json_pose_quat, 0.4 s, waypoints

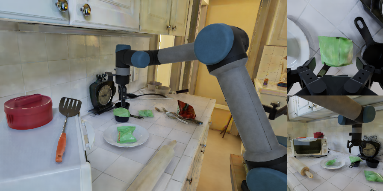R 597 -415 111, 0 0 -100, 26 -97 0, 85. Camera 496 523 461, -2 -95 -31, -100 0 6
{"arm": {"position": [0.597, -0.415, 0.111], "rotation": [0.002, 0.992, 0.130, 0.000], "gripper": 0.085}}

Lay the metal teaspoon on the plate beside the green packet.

{"arm": {"position": [0.503, -0.506, 0.098], "rotation": [0.001, 0.996, -0.093, 0.000]}}
